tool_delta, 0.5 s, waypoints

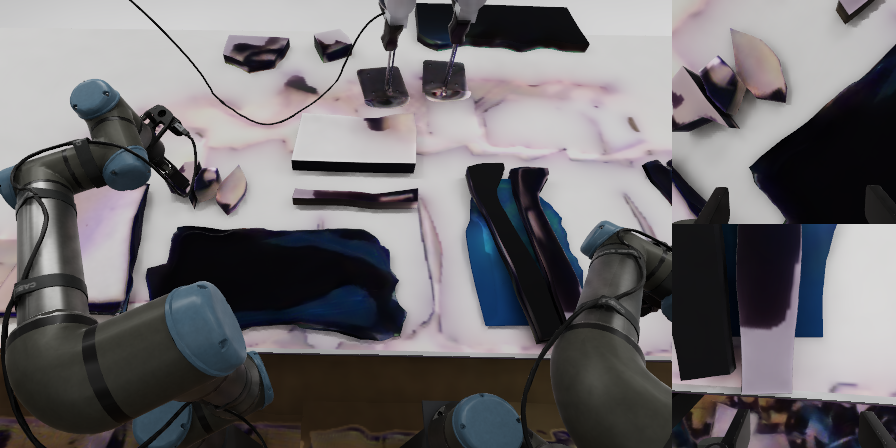R 669 914 359, 0 100 0, 100 0 3, 73. L -391 775 651, 11 96 25, 76 8 -64, 88. Camera 1083, 0 83 55, 100 0 0

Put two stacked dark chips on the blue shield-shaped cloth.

R486566488500500505501 L557427600486484560500
